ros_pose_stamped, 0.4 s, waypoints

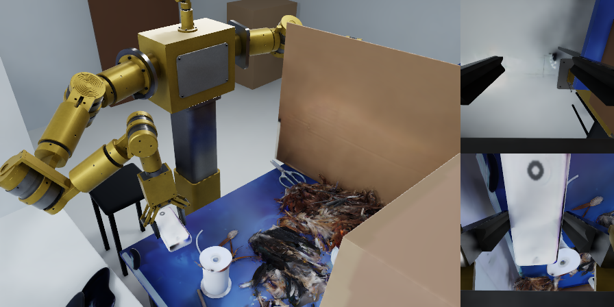R 339 -391 160, 2 11 -99, 21 97 11, 71. L 349 489 143, 0 2 -100, 1 -100 -2, 91. Camera 1036 -784 966, -61 55 -56, 67 74 0
right_pose: {position: {x: 0.3395, y: -0.3914, z: 0.1603}, orientation: {x: 0.105, y: 0.993, z: 0.056, w: 0.002}}
right_gripper: {position: 0.0710}
left_pose: {position: {x: 0.3487, y: 0.4891, z: 0.1428}, orientation: {x: -1.000, y: -0.003, z: 0.001, w: 0.011}}
left_gripper: {position: 0.0910}

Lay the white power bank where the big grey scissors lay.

right_pose: {position: {x: 0.3361, y: -0.4004, z: 0.0650}, orientation: {x: 0.104, y: 0.993, z: 0.050, w: 0.003}}
right_gripper: {position: 0.0524}
left_pose: {position: {x: 0.3486, y: 0.4890, z: 0.1428}, orientation: {x: -1.000, y: -0.003, z: 0.000, w: 0.011}}
